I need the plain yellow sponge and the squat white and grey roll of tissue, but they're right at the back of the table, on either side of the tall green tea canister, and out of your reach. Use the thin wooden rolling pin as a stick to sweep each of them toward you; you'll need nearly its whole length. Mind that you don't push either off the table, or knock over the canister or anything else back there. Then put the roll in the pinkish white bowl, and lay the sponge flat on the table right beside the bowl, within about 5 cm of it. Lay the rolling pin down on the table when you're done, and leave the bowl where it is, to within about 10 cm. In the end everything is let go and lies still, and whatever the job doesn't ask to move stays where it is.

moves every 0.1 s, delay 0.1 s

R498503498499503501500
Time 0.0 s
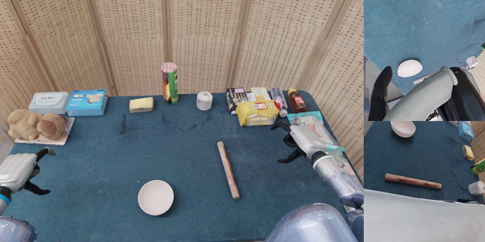C548 R576658365428567519487461591097e609582285 L401660342555578530497466594099e376578272

R495507497499505502500
R487514493498510505493
R485518491497515506494
R479520488497516508493
R479519490498517508495
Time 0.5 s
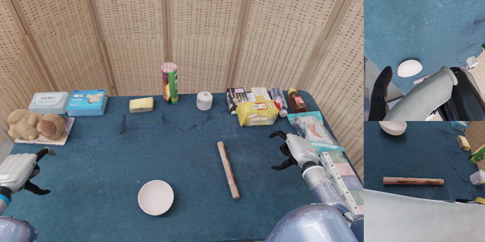C548 R573666361430565529506464593091e609592283 L401660342555578530497466594099e376578272

R480519490497517509493
R481518490497517509495
R482519490498518508493
R483520490498518507495
R485521490497518507493
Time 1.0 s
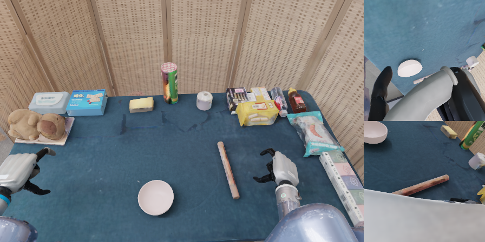C548 R564678355434559547539473588077e602617280 L401660342555578530497466594099e376578272

R486521491497519506495
R487521490497519506493
R488522490497519506495
R489522490497518505493
R488519490497516505495
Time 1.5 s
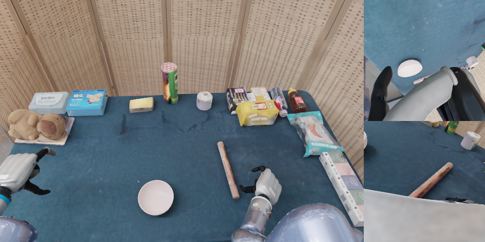C548 R558688351446556563566482573063e585638276 L401660342555578530497466594099e376578272

R500500500500500500500
R500500500
R498502500
R502500501
hold
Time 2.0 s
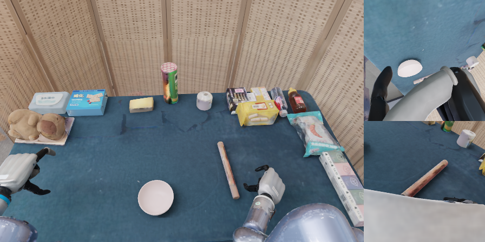C548 R560688352447556564567481572059e585638277 L401660342555578530497466594099e376578272

hold
R504500503
R506500506
R510499514500501499500
R513500520
R510500529497501498506
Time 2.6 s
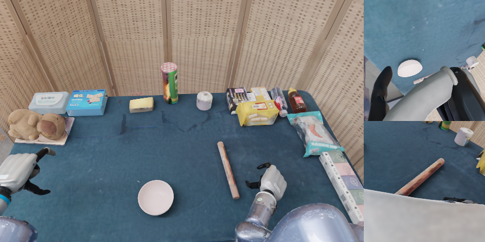C548 R563689355448557563567482572059e586637279 L401660342555578530497466594099e376578272

R505502534494501497506e495496534
R491501537492502497505e484499543
R485505534489503495500
R487501522495502498500
R487504514494503497505
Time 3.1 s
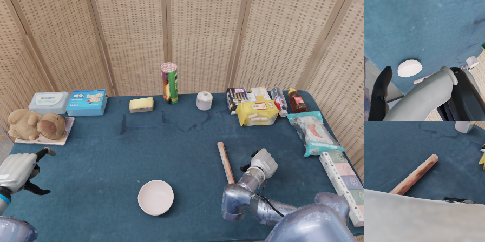C548 R560692370453569555568488572059e579636295 L401660342555578530497466594099e376578272

R481511511489503495505e469497536
R478507513491502497500e470493536
R486504510493503496505
R487506505493503497505
R489505504494502497500
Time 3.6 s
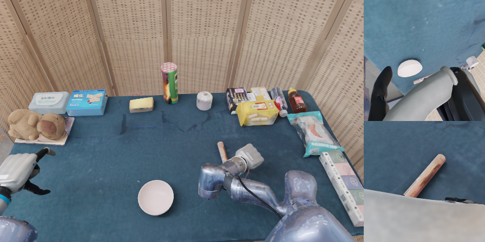C548 R551696375461580545571495571062e565635308 L401660342555578530497466594099e376578272

R492504503496502498500e485490518
R493504502497501499500e488488517
R497500504498499497500
R496501502498500498500
R494503501497501499500
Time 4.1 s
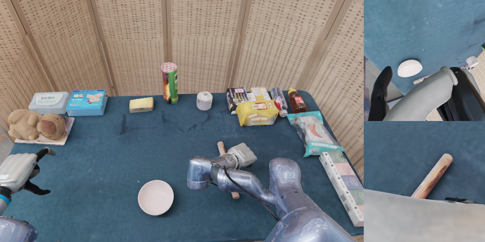C548 R547698376464584540572498569062e558631315 L401660342555578530497466594099e376578272

R493503500497501499500e488491511
R494503501497501499500e489489512
R498499503
hold
hold
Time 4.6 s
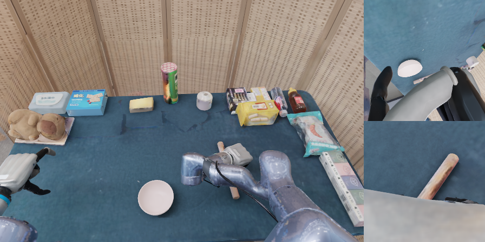C548 R544699376466587536573500568062e553629318 L401660342555578530497466594099e376578272

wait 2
R500503500
R500506500
R499512500
R499515500
R500515499e493497504
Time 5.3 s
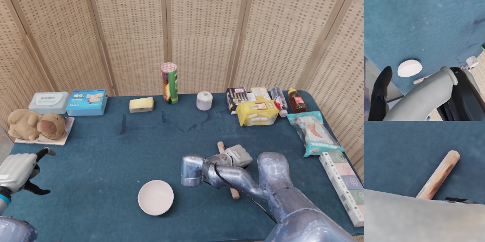C548 R545703376466587536573500568063e552629317 L401660342555578530497466594099e376578272

R500513500e493495505
R501506504
R500506501
R499504499500500500460
R499502499500500500460
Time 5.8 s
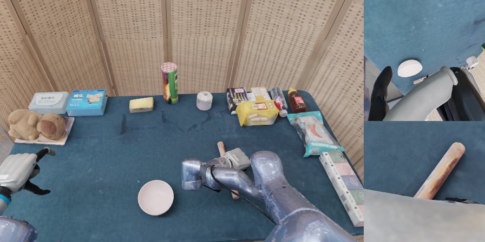C548 R545708376466587536573500568053e550629318 L401660342555578530497466594099e376578272

R499500500501499500460
R498500500501499500477
R499501499500500500481e498496503
R499500500500500500481e498496503
R500499501500499500481
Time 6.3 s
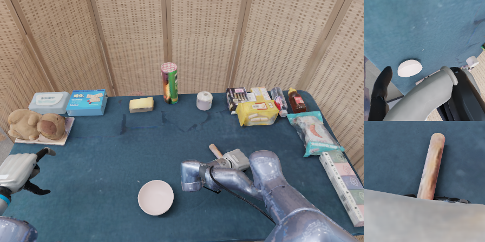C548 R545708375466587537573500568024e549629318 L401660342555578530497466594099e376578272

R500494501
R499490500
R499486500
R499485499
R500490500e501489508
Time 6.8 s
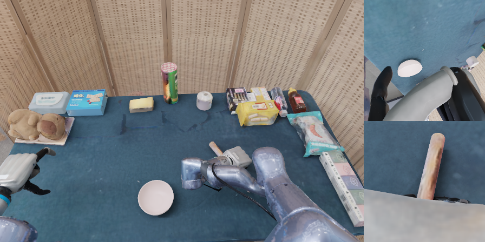C548 R545703376466587537573499569024e551627320 L401660342555578530497466594099e376578272

R500497500e499492506
R499499501
R499500500
hold
R499500502500497500490
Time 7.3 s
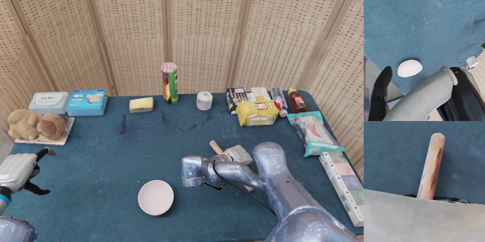C548 R545702375466587537573500569024e552625321 L401660342555578530497466594099e376578272

R498500503500493500490
R498501505500487499490
R497503506499483500490
R496504506499481500490
R495504506499481500490e521486503
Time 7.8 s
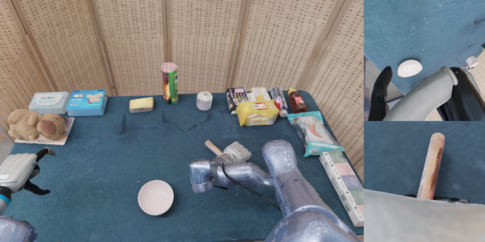C548 R544702379460587529557499582024e559622322 L401660342555578530497466594099e376578272

R495506505499482500490e518486503
R497506505500482500490
R498509502499488500490
R500512499498494500490
R500510500
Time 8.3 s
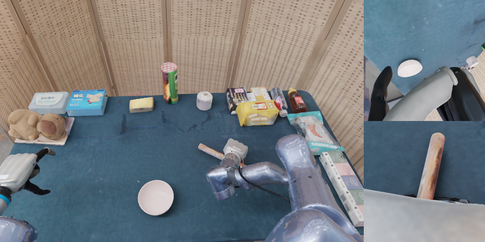C548 R541705382453587517532499595024e567618322 L401660342555578530497466594099e376578272

R502509499
R501505500500501500535
R502502500500501500535
R501500500500500500521
R501500500500500500506
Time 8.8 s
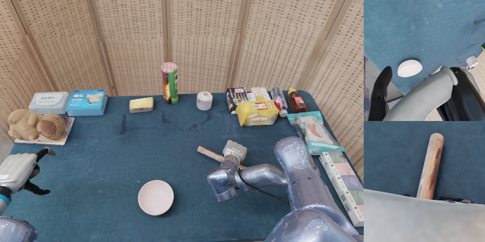C548 R541708382453587516531500595046e566619322 L401660342555578530497466594099e376578272

hold
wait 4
R500495499
R500489499
R503482498501499502500
R506477495502498504500
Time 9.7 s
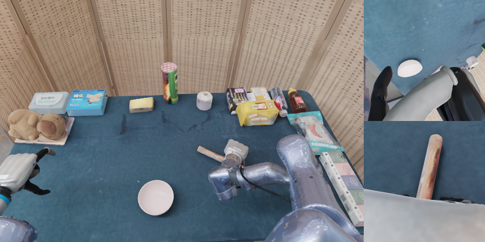C548 R543704381453587516531500595047e569617321 L401660342555578530497466594099e376578272

R517482487503497509500
R523489481504496513500
R520499480501497508500
R517502481501496508500
R520500482504495512500
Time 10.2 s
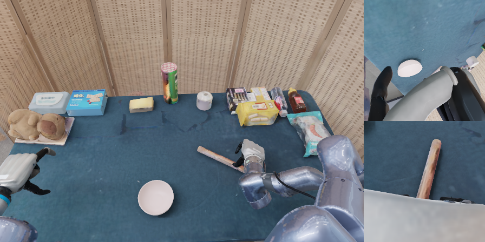C548 R552697377439577519526498596047e587610314 L401660342555578530497466594099e376578272

R527504480501497509500
R520507482500497508496
R517505488502497507500
R519508488501499505500
R515505492502499504500
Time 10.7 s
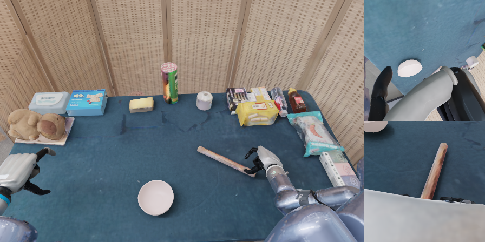C548 R562698370425564518521497598047e600607301 L401660342555578530497466594099e376578272

R512504493501498503500
R510503495500499502500
R508502497501499502500
R506501497
R508503496500500501500
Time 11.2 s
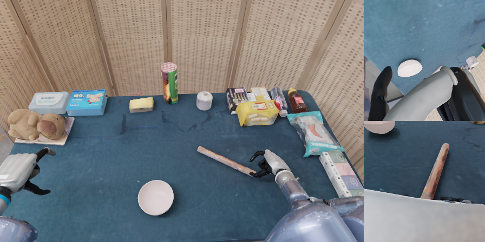C548 R566699367421558517519496598047e603607295 L401660342555578530497466594099e376578272

R506502496501499503500
R507502496
R507503497
hold
hold
